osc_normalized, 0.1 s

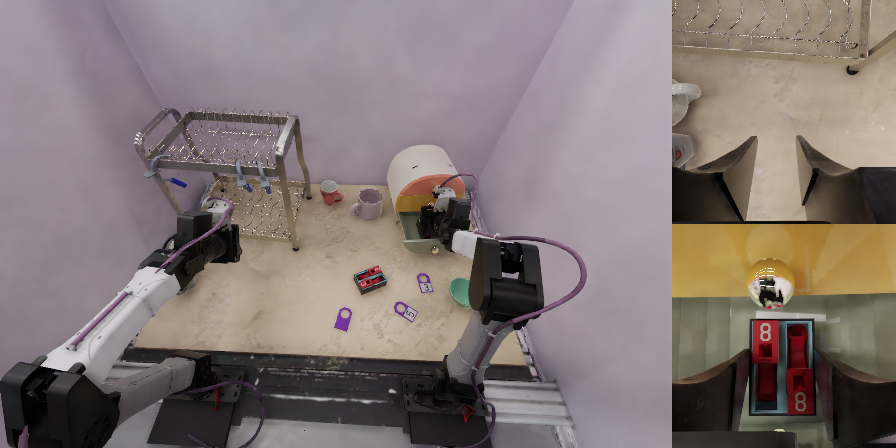R 503 -344 75, 83 8 -55, 9 -100 0, 62. L 318 277 167, 75 -1 -66, -1 -100 0, 38. Camera -91 -47 801, 63 4 -78, 4 -100 -1

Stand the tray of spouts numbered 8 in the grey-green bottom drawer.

[0.000, 0.000, 0.005, 0.000, 0.000, 0.000, -0.72, 0.000, 0.000, 0.000, 0.000, 0.000, 0.000, 0.16]
